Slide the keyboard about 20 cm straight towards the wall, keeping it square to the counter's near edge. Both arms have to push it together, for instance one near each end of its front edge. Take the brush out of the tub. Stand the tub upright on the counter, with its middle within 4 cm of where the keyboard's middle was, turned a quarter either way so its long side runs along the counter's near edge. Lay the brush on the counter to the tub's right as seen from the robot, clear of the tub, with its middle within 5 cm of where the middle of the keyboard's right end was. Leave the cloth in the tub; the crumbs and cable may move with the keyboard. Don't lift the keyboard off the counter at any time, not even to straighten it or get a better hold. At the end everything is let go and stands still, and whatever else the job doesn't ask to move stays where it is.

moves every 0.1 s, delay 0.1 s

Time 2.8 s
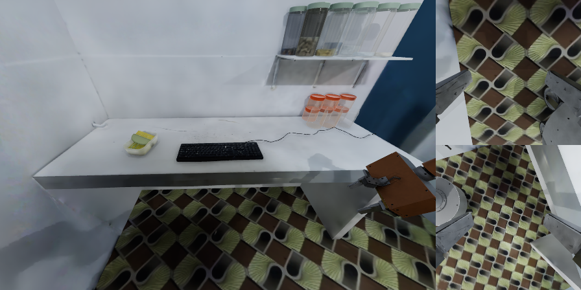C535 R610602329462590520533493594084e700530259 L385745258501597524600499501084e381630169 E500535

R499498501
R498497501
R499498501
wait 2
R495500500 L503493506500502500500
R491500501499499499500 L505486513500505501500
R484500503499497498500 L511474525500509502500
R477500503500496498500 L514463535501513502500
R473500503500496498500 L516458540501515502500e478509525
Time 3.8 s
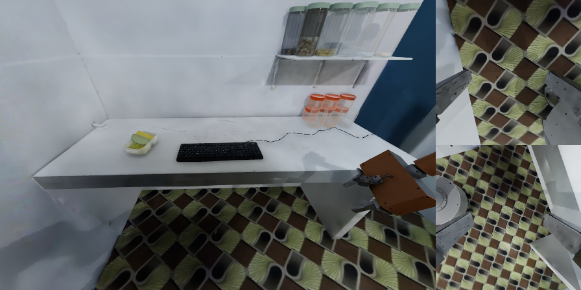C535 R604601331463591519530493595084e696525265 L389734267502597523599501488084e377632174 E500535

R472500504499496497500 L517456542501515503500e479511532
R471500504499496497500 L518454545501516503500
R471500504499496497500 L517455544501516503500
R471500503499496497500 L517455543501516503500
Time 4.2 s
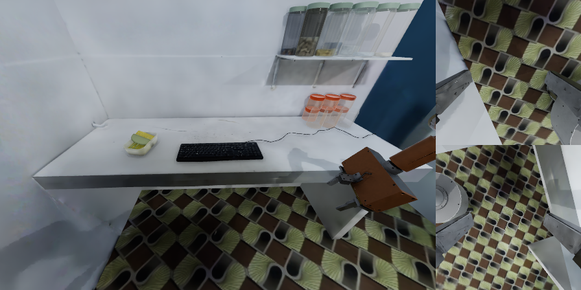C535 R591601331465593516524493597084e687516278 L397715285503597523593505465084e370637189 E500535

R470500503499496497500 L519453543501516502500
R471500504499496497500 L519452541502516502500
R471500504500496497500 L519451541502516502500
R471500504500496497500 L521450539501516502491
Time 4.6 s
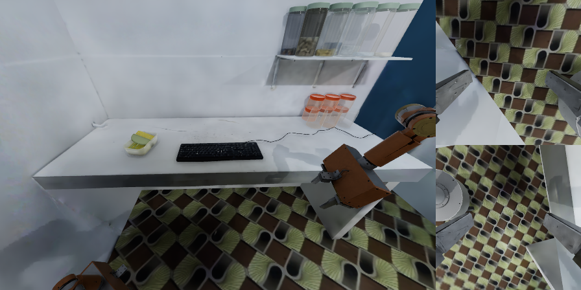C535 R579601333469594513518493598084e675509290 L405695302506597523582509443084e366641211 E500535

R471501504499495498500 L521448537501516501491
R471502503499496498493 L522447534501516501490
R471502503499496497493e467487522 L523446533501517501491
R471502503500496498489e467489521 L524445532501517500487
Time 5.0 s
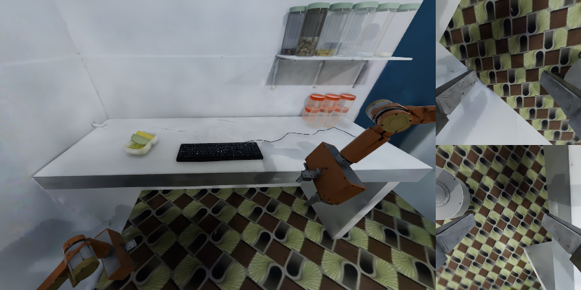C535 R566601335471595510512493599078e663505300 L414673317510597521565510424069e368642238 E500535

R470503504500496498491 L524444529500517500489
R470504504499497498485 L525443525500517499485
R471504503499497498487 L525441524501516499487e529483562
R472505503500496499481 L526441521500517499482e532479560
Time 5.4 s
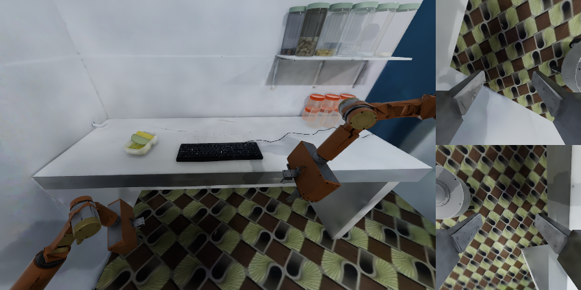C536 R555607329473596508506493600059e650508301 L425654319515597518544510411049e378641257 E500535

R471505503500496499484 L527442518500517498485
R471506502500497499476 L527441516500517498480
R471507502500497499480 L528441514500517498483
R473507503500497499477 L527442512500516498483
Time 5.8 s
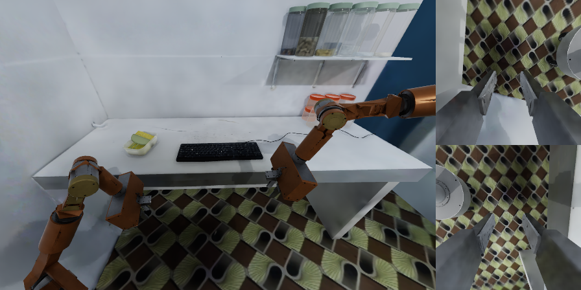C536 R543609330474596507501493600027e638508307 L437630326521597512519508402022e390629281 E500535

R474507503500497499481 L525444511500515498486
R481505502499498499486 L519459508500511498488
R488504500499499500491 L512473506500507499493
R494502500 L505488503500504500500
